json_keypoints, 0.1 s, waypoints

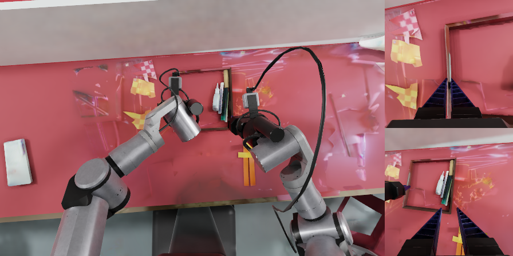R 422 -164 112, 46 18 -87, 15 -98 -12, 39. L 479 60 15, 35 10 -93, 2 -100 -10, 11. Camera 298 4 964, 10 -1 -100, 0 -100 1
{"right": {"points": [367.2, -185.7, 215.9, 417.7, -135.0, 115.2, 426.6, -192.9, 107.8]}, "left": {"points": [437.0, 48.4, 127.1, 479.3, 44.7, 13.8, 478.7, 75.6, 16.8]}}

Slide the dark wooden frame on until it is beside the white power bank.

{"right": {"points": [366.8, -186.4, 215.6, 417.7, -134.7, 115.4, 427.0, -193.3, 107.8]}, "left": {"points": [424.0, 52.0, 127.0, 466.9, 51.4, 14.2, 466.5, 77.1, 16.8]}}
